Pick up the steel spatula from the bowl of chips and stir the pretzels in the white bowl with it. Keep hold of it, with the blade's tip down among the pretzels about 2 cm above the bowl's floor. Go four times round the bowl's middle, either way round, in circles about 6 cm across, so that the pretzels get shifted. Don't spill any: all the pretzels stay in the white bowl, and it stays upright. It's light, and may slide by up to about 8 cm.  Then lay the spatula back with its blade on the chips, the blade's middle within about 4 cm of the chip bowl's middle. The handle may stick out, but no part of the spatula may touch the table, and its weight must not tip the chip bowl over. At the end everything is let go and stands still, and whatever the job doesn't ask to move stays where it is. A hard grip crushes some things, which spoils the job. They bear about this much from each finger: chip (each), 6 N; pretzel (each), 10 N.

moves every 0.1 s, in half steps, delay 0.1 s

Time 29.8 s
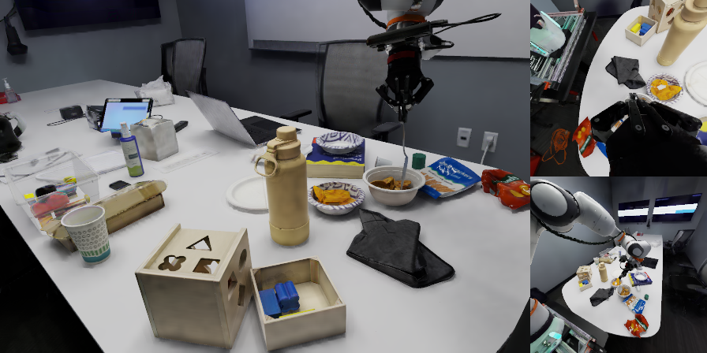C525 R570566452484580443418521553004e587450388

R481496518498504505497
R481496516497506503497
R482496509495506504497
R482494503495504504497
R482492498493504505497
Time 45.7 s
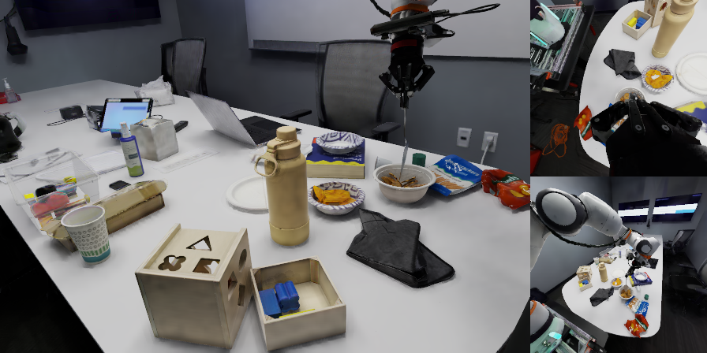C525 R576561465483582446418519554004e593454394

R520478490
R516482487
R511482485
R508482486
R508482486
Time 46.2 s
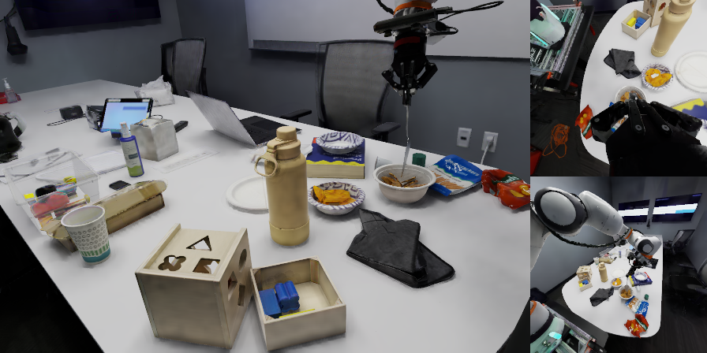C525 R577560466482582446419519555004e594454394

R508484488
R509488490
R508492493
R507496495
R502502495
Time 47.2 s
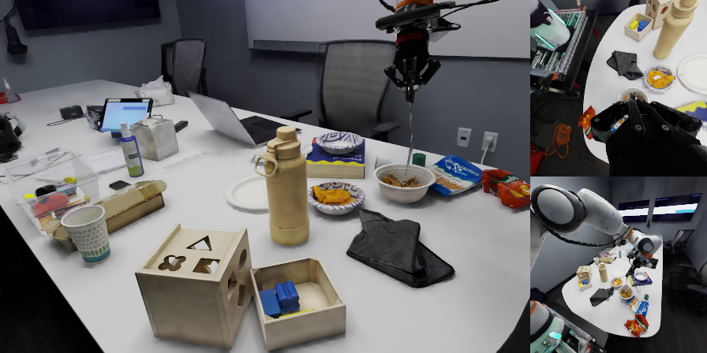C525 R578558464483581444418520554004e594453394

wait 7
R501508504
R501516504
R501522502
R501526502
R499526503
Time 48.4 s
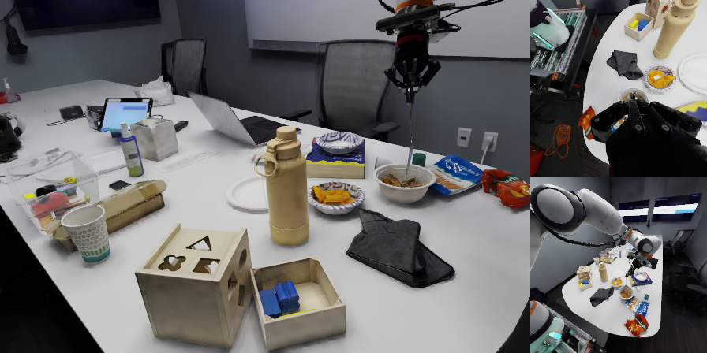C525 R579559464483582445419520555004e594452394

R497526503
R496524506
R496522506
R508518499
R520516490
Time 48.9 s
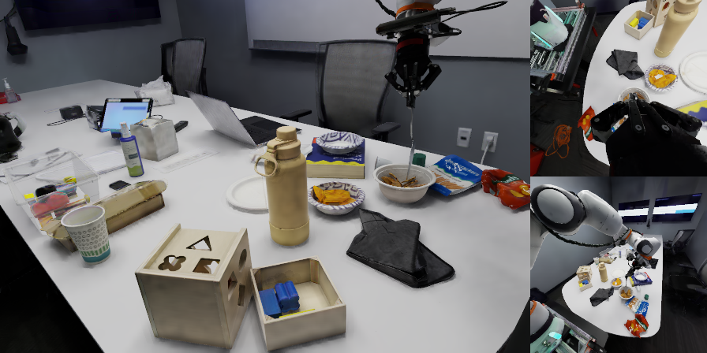C525 R579561463483582445419520555004e594452393

R521514472
R521510455
R498502445
R476496439
R449494458
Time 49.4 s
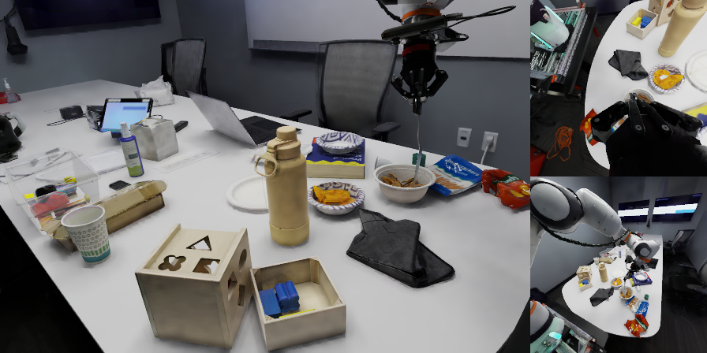C525 R580564457483581444420521555004e594450391

R429494478
R429496515
R436500545
R461502571
R485506592
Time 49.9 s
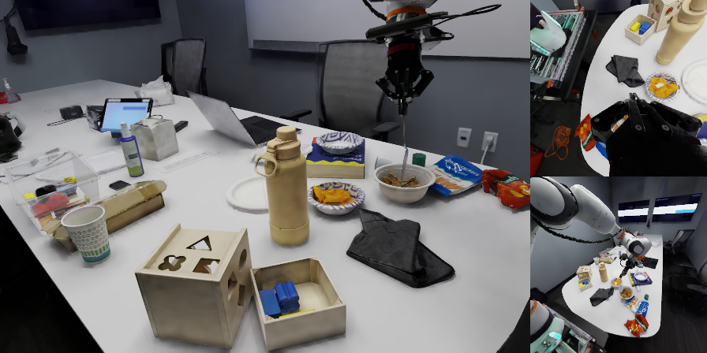C525 R569562456485583446418520554004e592448389

R516510590
R539514582495502504497
R558514555493502505497
R567512529493500505497
R564508492493498505497
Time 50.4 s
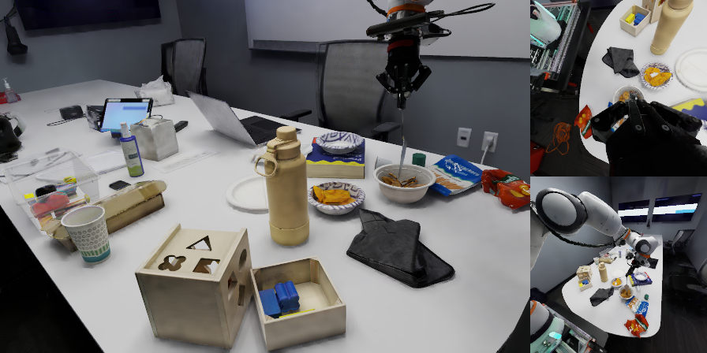C525 R577563467484584448420520556004e593453394

R558504467495496504497
R532502440494494502497
R510498421497494503497
R478496423
R455494430
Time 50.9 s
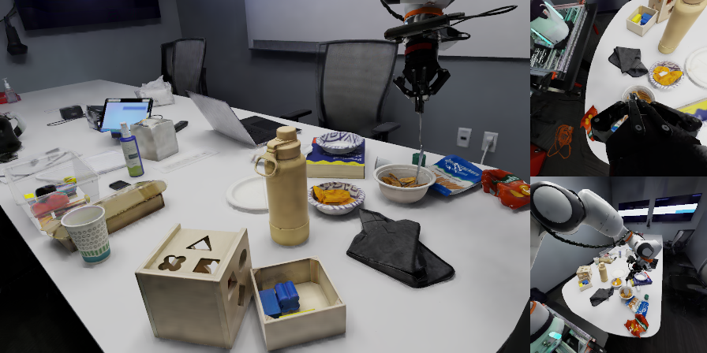C525 R583564459483582445420521556004e595451392

R437494454
R425496478
R429498515
R436500545
R461502571
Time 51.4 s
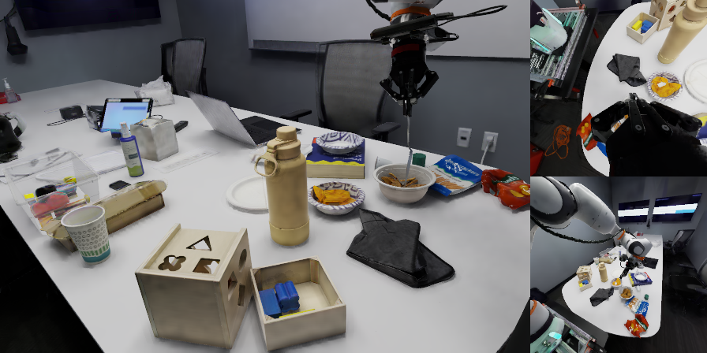C525 R571562454485583445418520553004e592447388

R483506593
R514510589495504504497
R536514580493504503497
R530514559491504504497
R536512537491502506497
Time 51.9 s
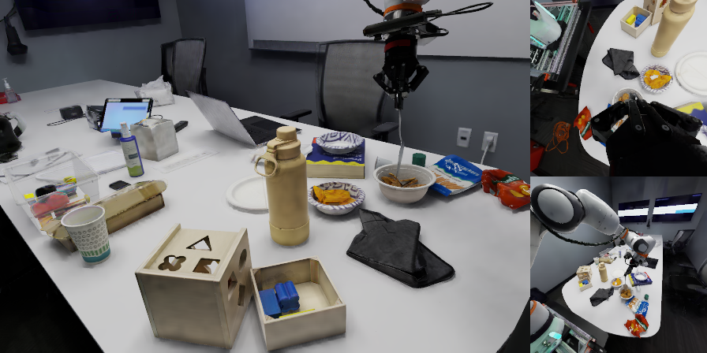C525 R574562466485584448419520556004e593452393

R533508519493498505497
R533506508494496507497
R526502505494496507497
R522502496495496504497
R518502486495496504497
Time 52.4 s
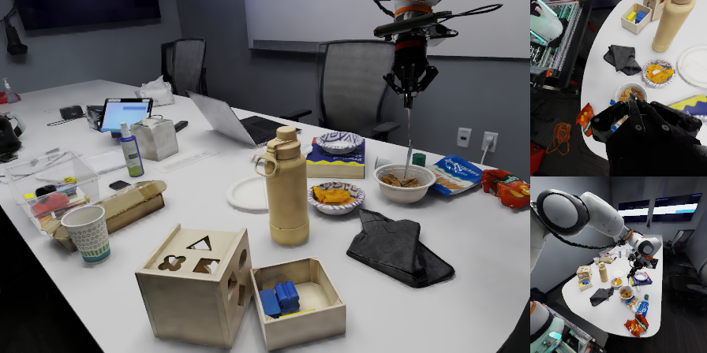C525 R580563468484584447420520556004e595454395

R514502482494496502497
R515502477495496504497
R514498475497496503497
R514496475
R515496477
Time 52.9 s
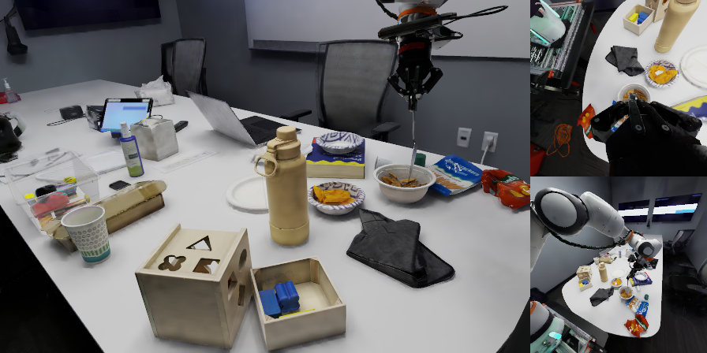C525 R581564465483582446420521556004e596453395

R511496485
R509498490
R507500495
R506502498
R504502500
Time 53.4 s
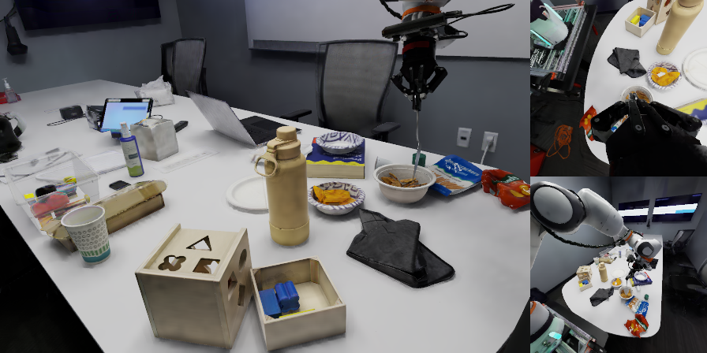C525 R582563463483582445420521556004e596452394

R505502502
R505502502
hold
hold
hold
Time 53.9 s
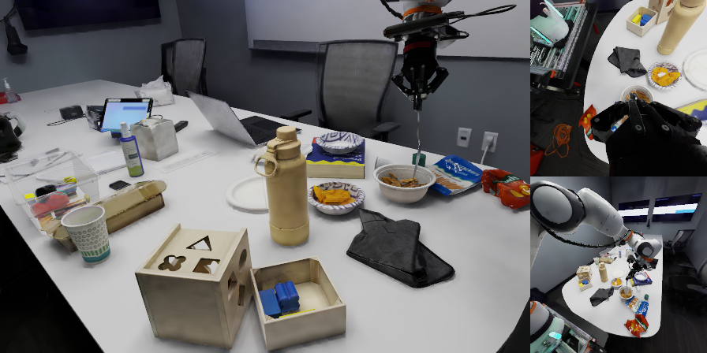C525 R583563463483582446419520555004e596451393

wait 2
R489504494
R478508487
R467512476
R457512467
R452508454
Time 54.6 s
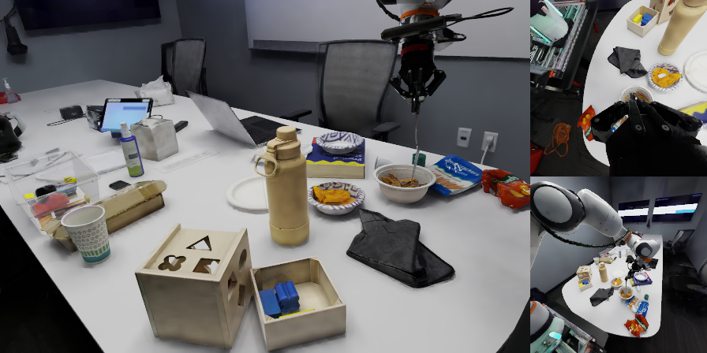C525 R580565461485582445418520553004e595451392

R450502444498504501497
R452496437496506501497
R453492435497508503497
R447492448499508503497
R441492459499510503497
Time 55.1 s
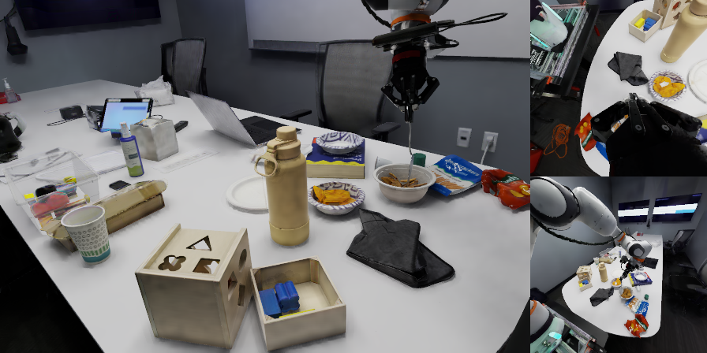C525 R573566451486582444417521551004e592447388

R438492496499510503497
R441492530499510503497
R463494560499510503497
R485498581499508503497
R514504580495508504497
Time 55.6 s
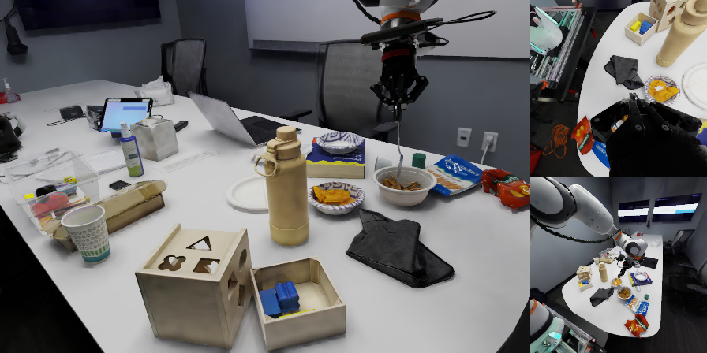C525 R567565452486583446417520552004e591446387

R540508568493508503497
R557508540491506504497
R565506513491504504497
R558504479493502503496
R548502453493500503497
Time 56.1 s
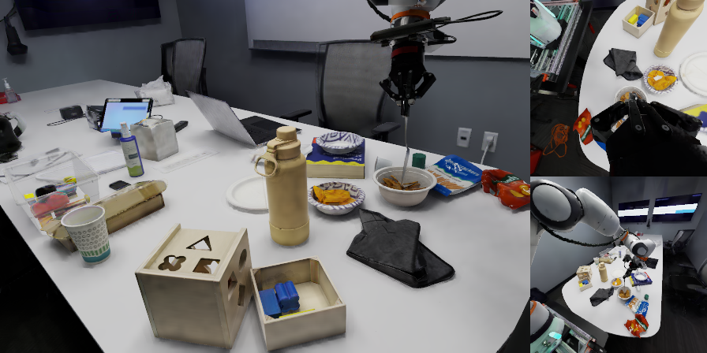C525 R577565460483583447419519555004e594449391

R519498428493500503497
R493494417
R464492424
R442492435
R423492464
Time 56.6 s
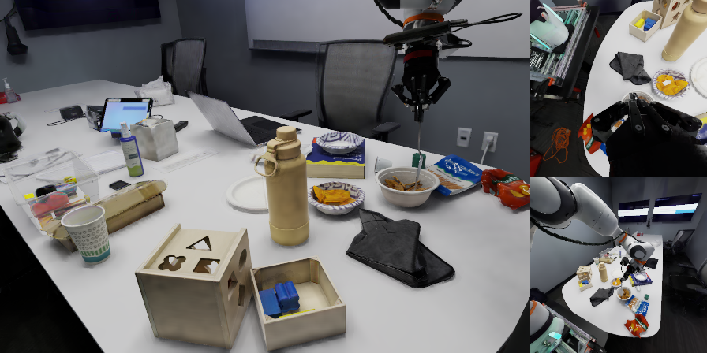C525 R577566449483581444418520553004e595445388

R415494491
R425494527
R438496555500508500497
R464498579498508501496
R487504591496508501497
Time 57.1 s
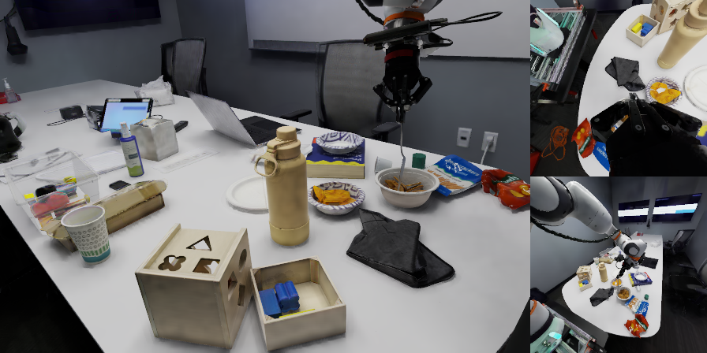C525 R567564451485583447417519552004e592445386

R496508571492508501496
R514510557490508502496
R523508542490506502496
R527504535491506504497
R519500527493504503497
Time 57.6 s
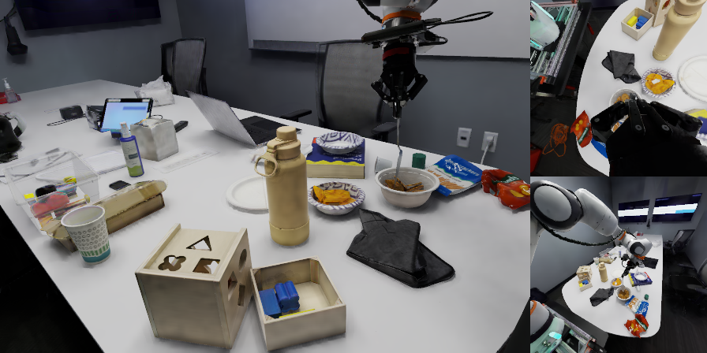C525 R570565459485584447418519554004e592450391

R519500516493502503497
R516502507493502503496
R515504500493500503496
R516504496494500502496
R517504493494500500496
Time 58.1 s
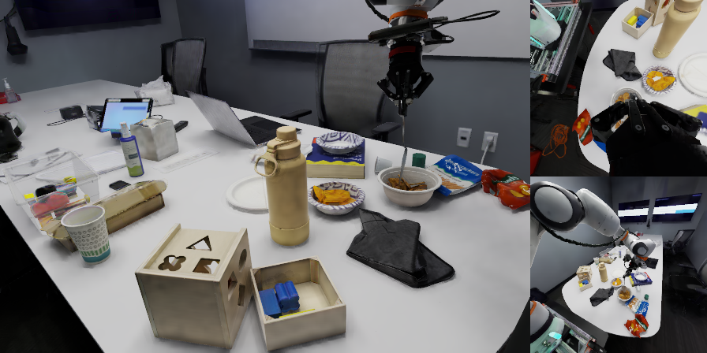C525 R574565461483583447418519555004e594450392

R520504490494500500497
R523504487494502500497
R521504487494502500496
R519504488494502500497
R515504488494502500497
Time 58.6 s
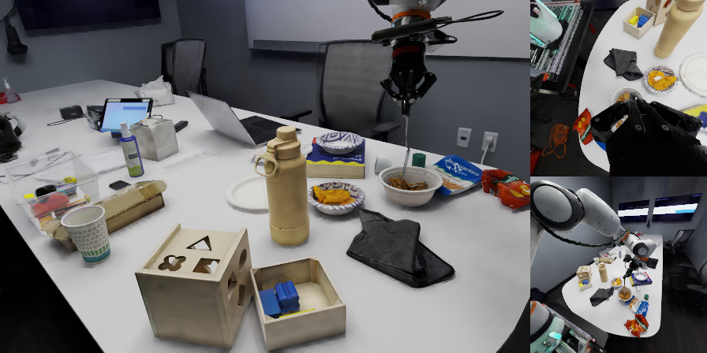C525 R575565461483583447418519554004e594450392

R511504489494502500496
R511504489494502500497
R509502490
R507500495
hold
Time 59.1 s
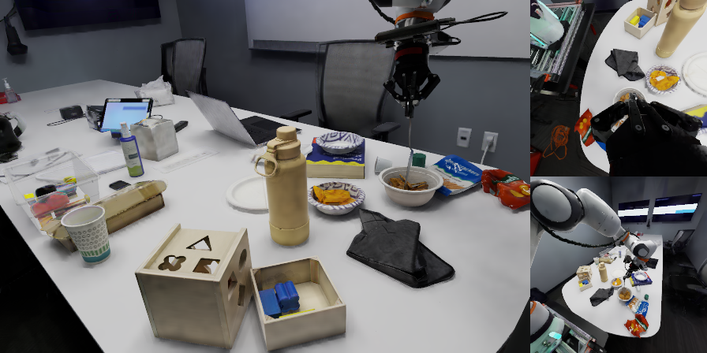C525 R577566459483582446419520555004e595450392

R496496501
R494498502
R493498505
R493498505
R494498507
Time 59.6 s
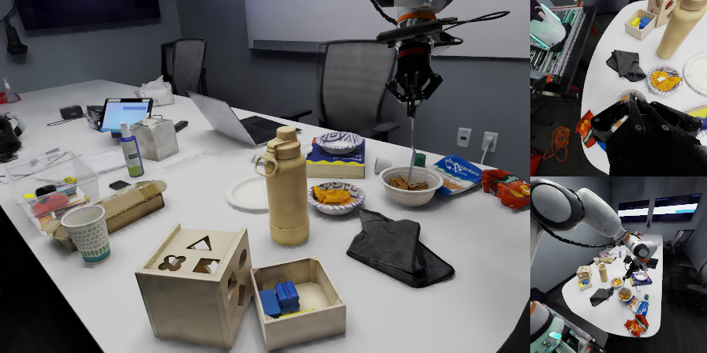C525 R577565459483581445419520555004e595450392

R496500506
R500502504
R501504504
R501504502
hold
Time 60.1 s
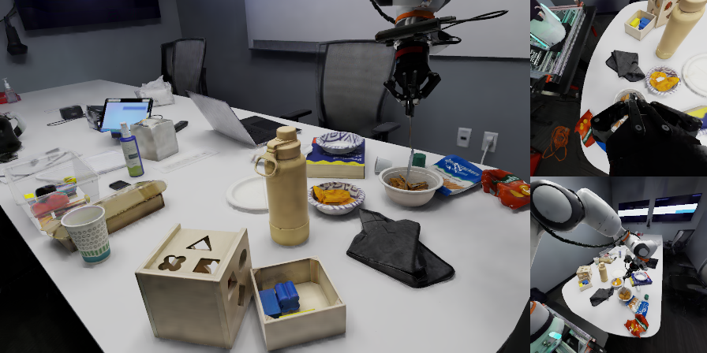C525 R577565459483582445418520554004e595451392

hold
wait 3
R499488496
R495476493
R506472498
R519470503
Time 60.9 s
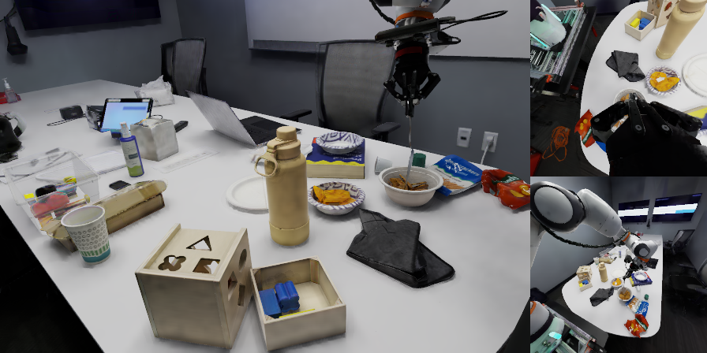C525 R577565459483581444418520554004e595451393

R529478508
R538486509
R529500503
R517512500
R507520497
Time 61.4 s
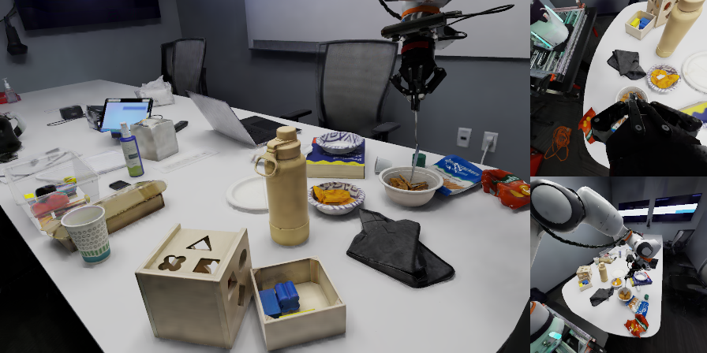C525 R581563461482581445419520556004e597451393

R503526497
R499524496
R495518498
R486508497
R479500495
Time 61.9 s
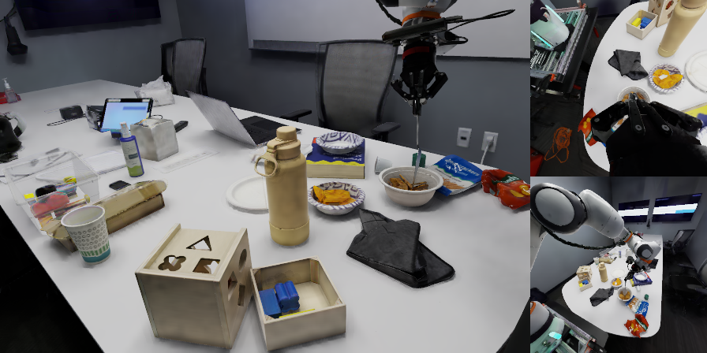C525 R581565460482580443419521555004e597452394

R470494490
R465490488
R470490488
R471490486
R474490484
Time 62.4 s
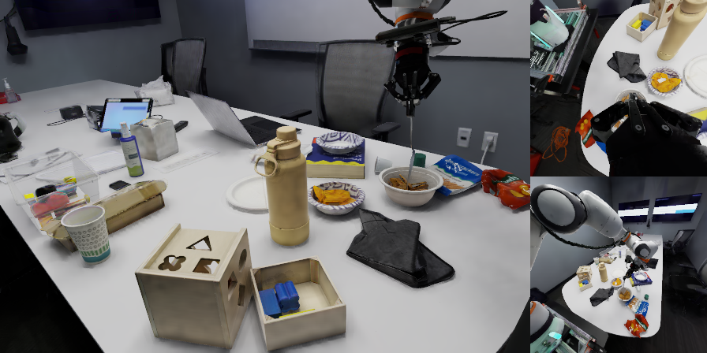C525 R577565459483580443418521553004e596452394

R476492484504504500497
R478494483504504500497
R477496481504504500497
R477496479504506500497
R476496477504506500497
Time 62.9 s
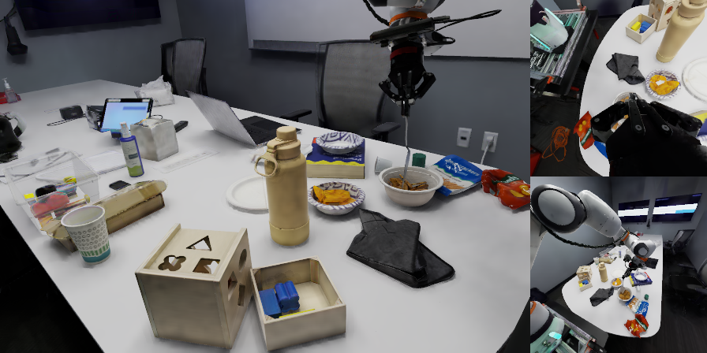C525 R573564458484580442417521552004e595452393

R479496480506506500497
R483496485506506500497
R489496487506506500497
R491498488506506500497
R492498490507506502497
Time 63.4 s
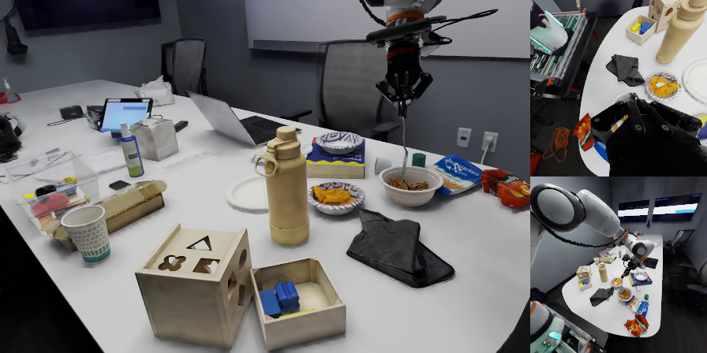C525 R572564457484580442417522552004e594451392

R492498490507506502497
R493498488504506500497
R497498486
R499502487
R502506493
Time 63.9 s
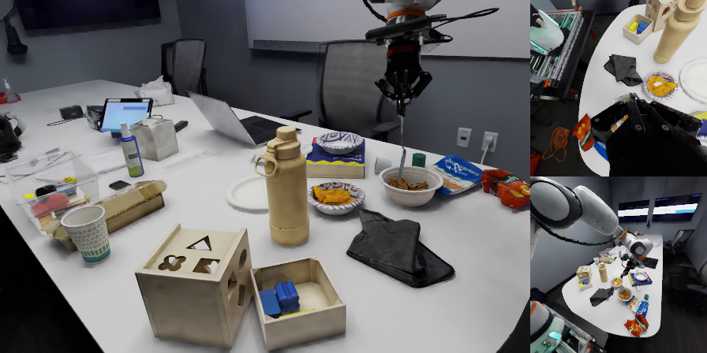C525 R571563456483582445419520555004e594448390

R504506499
R503506503
R501504504
R500502504
R500502504
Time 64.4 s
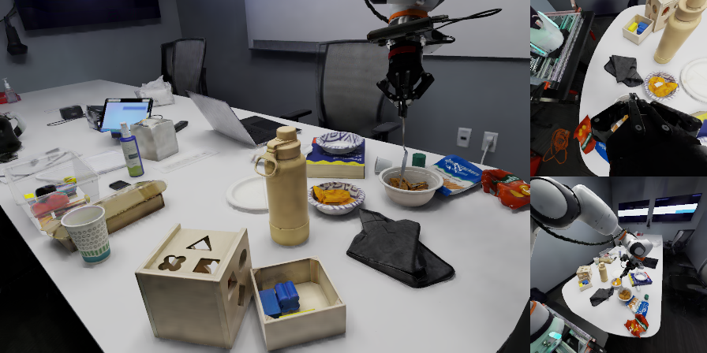C525 R571564455483581445419520555004e594448390

R500502504
R500502504
R500502504
R500502504
R500502504
R500502504
R500502504
R500502504
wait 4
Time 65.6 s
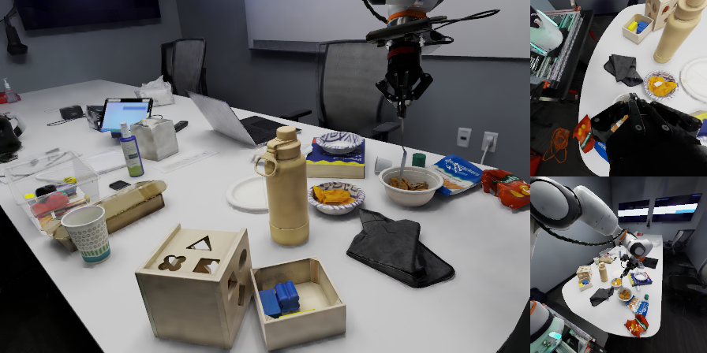C525 R571564456483582445419520555004e594448390

hold
R501498497
R489500478
R478504461
R464504446
R455504434
R455498445
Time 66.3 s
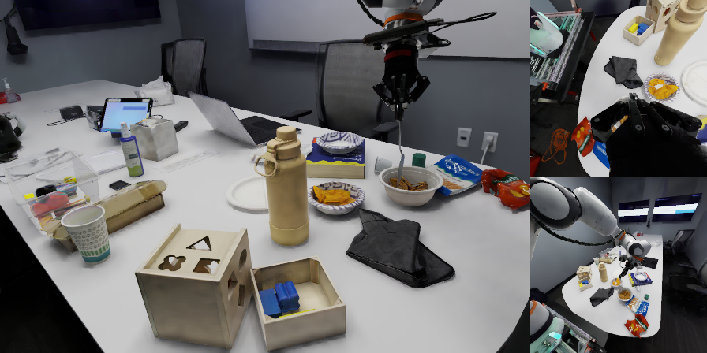C525 R567566452484581443418521553004e592448389

R455494457
R471488498
R489484537503506501497
R509486561503506501497
R524490577
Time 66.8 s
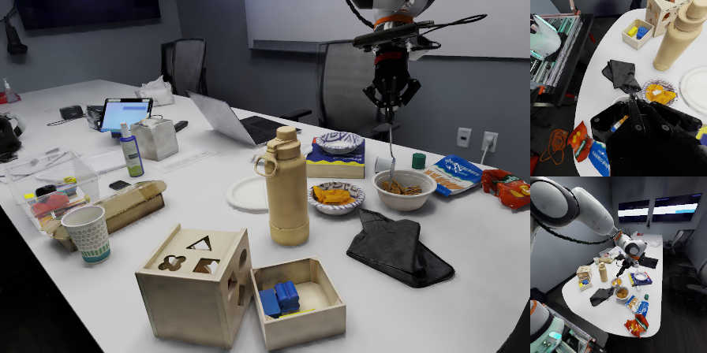C525 R562565451484581444417520553004e591448388

R546498563
R562504549
R573508516
R577504489
R564500455
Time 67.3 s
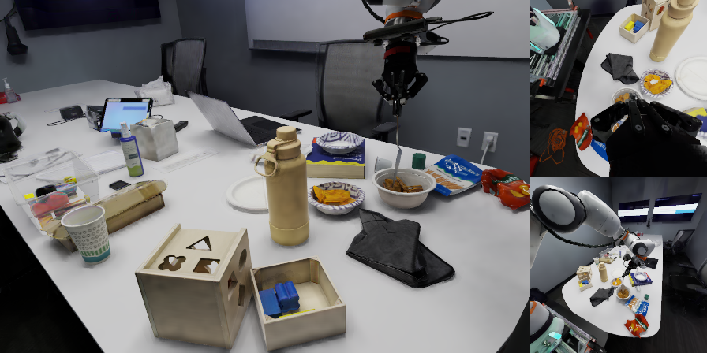C525 R572565461481581445419519556004e594451393

R552498430
R521496412
R497492405
R465488417505496496496
R442488430507496497497
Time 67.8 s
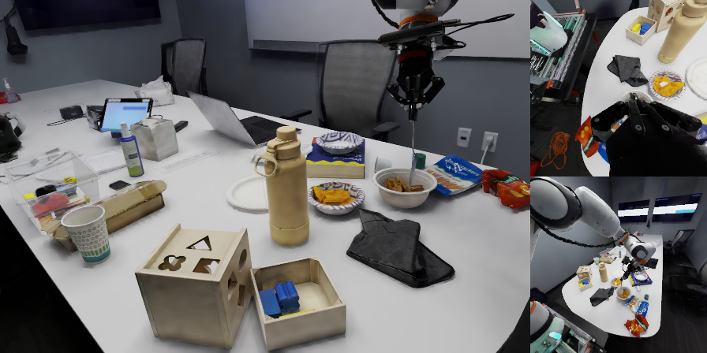C525 R575566451481579442419520555004e595448390

R431488462507498497497
R427492490505502496497
R445494524505504496496
R460496552503504497496
R490500573504504499497
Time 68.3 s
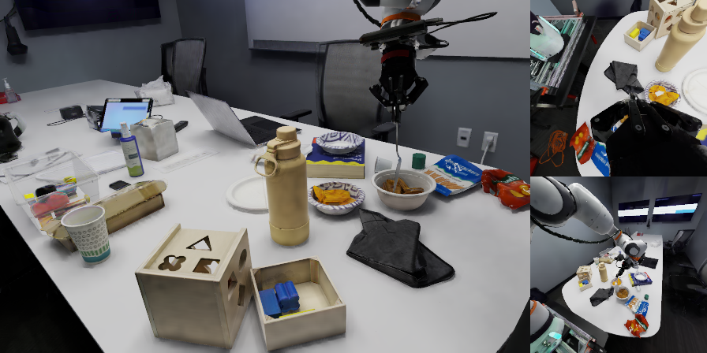C525 R564564448483581443417520553004e593446387

R512504579
R518506555
R532506539496504500496
R540504525
R543500517
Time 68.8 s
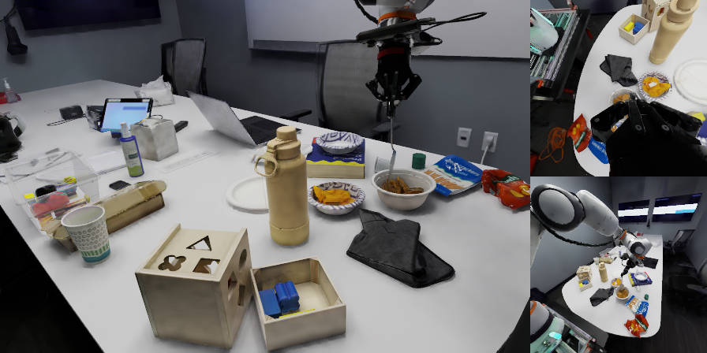C525 R567565460482582445419519555004e593451392

R535496512
R532496498
R526496490
R524498484
R526498479
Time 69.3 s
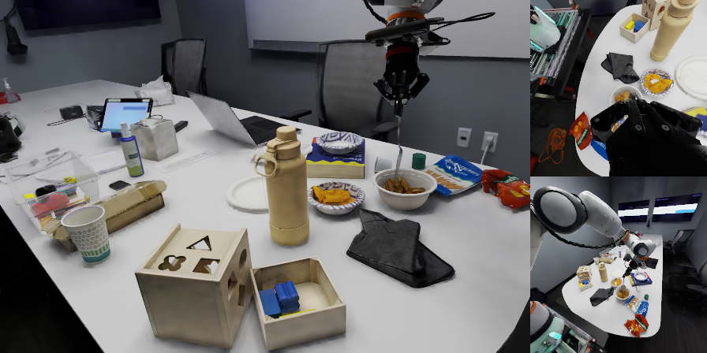C525 R571565461481581445419518555004e595452394

R529498476
R532498472
R535498469
R531498470
R528498472
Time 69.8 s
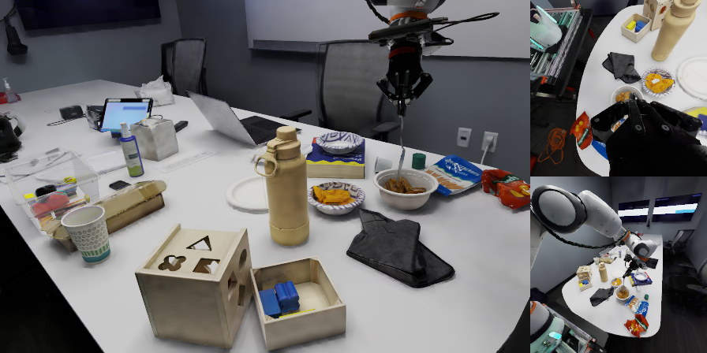C525 R573565460481581445418518555004e595452394

R520496475
R519496477
R517496478
R516494481
R513494484
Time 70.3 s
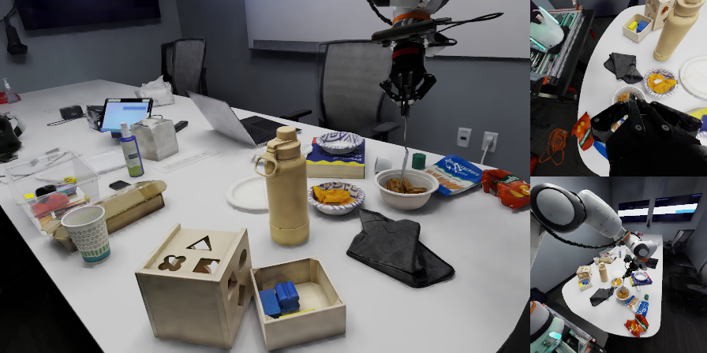C525 R575565458482580443418520554004e596451393

R507494491
R501496497
hold
R496502501
R496504501
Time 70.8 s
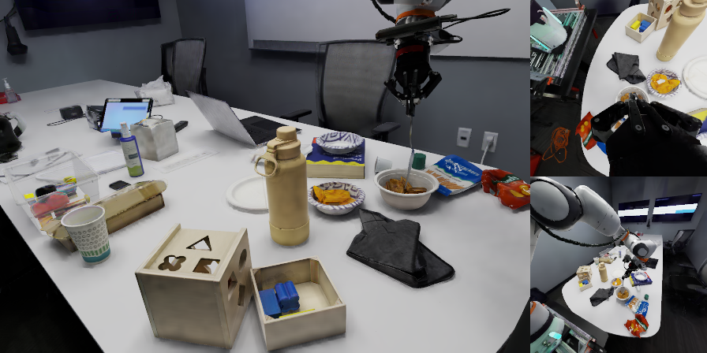C525 R576564457482581444418520554004e596449391

R497504503
R499504503
R500502504
R500502504
R500502504
R499502503
R499502503
R499502503
R499502503
R500502504
R500502504
R500502504
R500502504
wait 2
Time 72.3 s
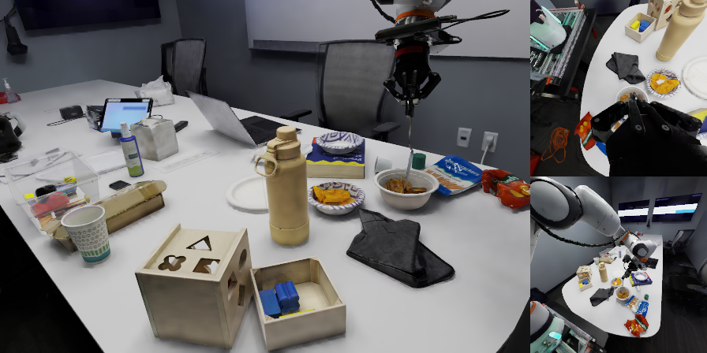C525 R576564457482581444418519554004e596449391

hold
hold
hold
hold
hold
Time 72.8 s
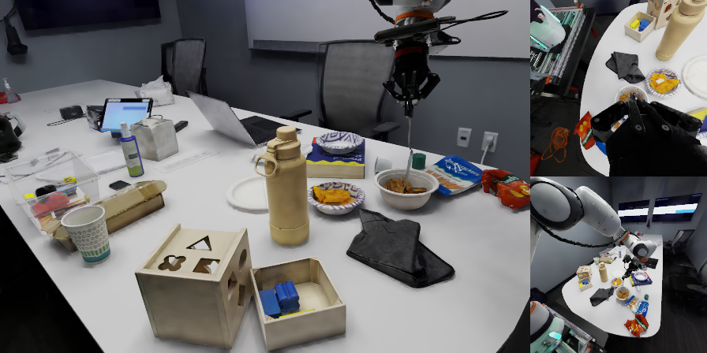C525 R576565458482581445418519555004e596449392

R496488495
R490476495
R487476516
R483474534
R511488532
R538506526
R555518493
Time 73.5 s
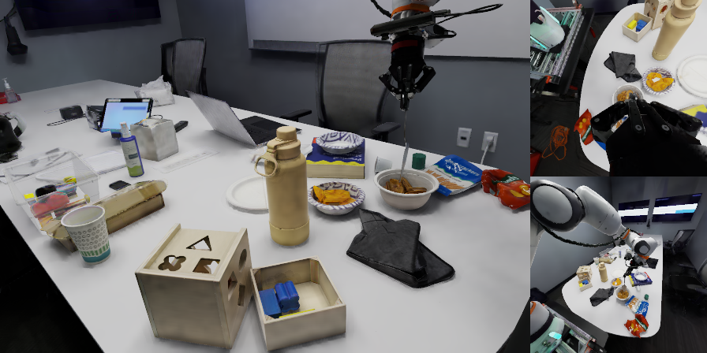C525 R575562462482582446419519555004e597450393

R563520464
R542516438
R519510417
R482500415
R456492416
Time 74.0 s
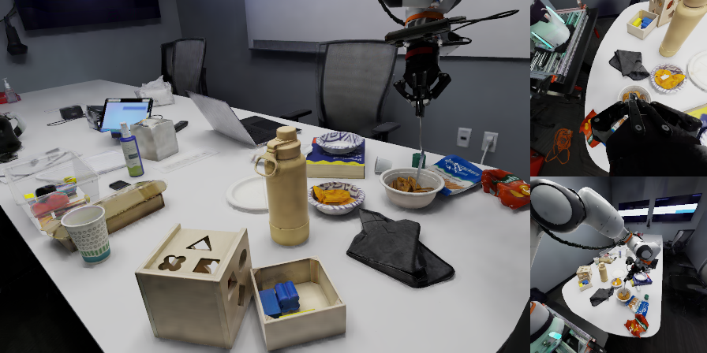C525 R582566456482580443420522555004e598450393

R435492438505496502497
R421496458
R425498495
R434500524
R460490552
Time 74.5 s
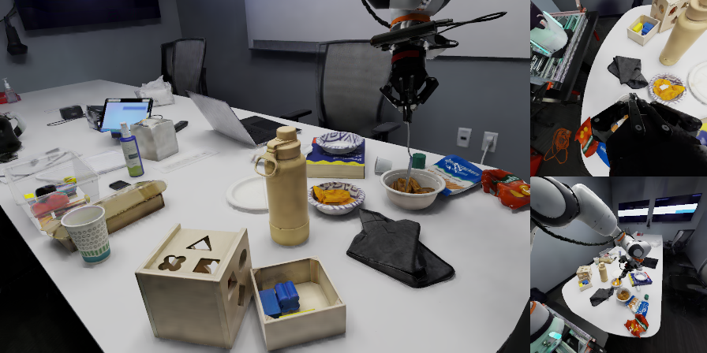C525 R570565451485581443418522553004e595447390

R482482574501504504496
R512478575500504504496
R536476565495504504497
R558492539495502504497
R571506517
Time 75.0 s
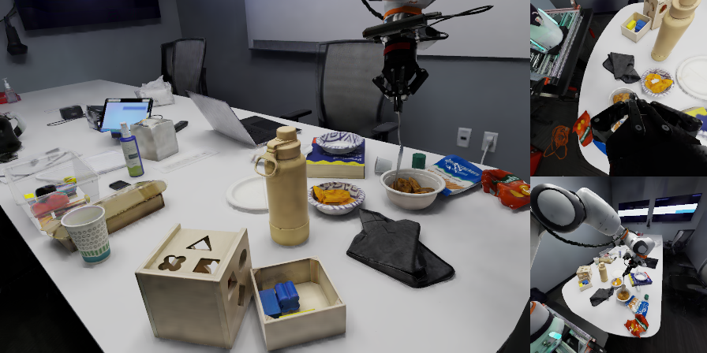C525 R573562463483582445419520555004e596451393

R568516482
R561516452
R533508427
R515504406
R484504405
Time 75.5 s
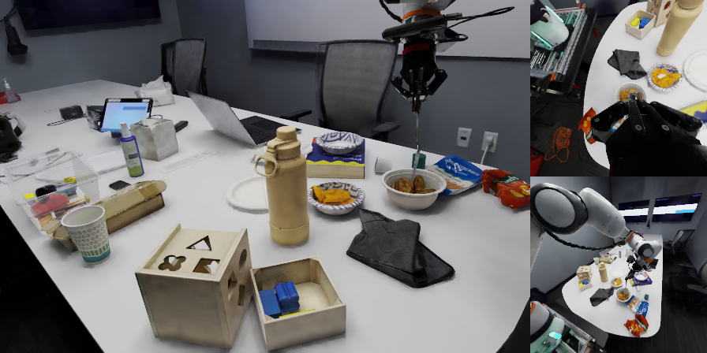C525 R582565459482580443420521555004e599451394

R459498411
R436496437505496502496
R424496461505498502497
R426496497505502502497
R434498524505504502497
